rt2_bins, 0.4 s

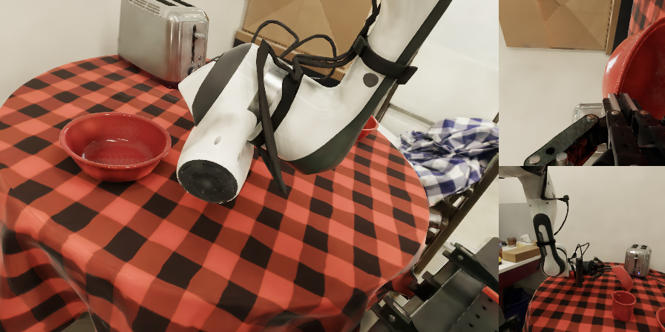R 652 13 129, 72 -69 0, -2 -2 -100, 8. Camera 186 419 349, 57 -60 -55, -59 -77 24

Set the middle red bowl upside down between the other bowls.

0 122 134 121 135 136 127 198
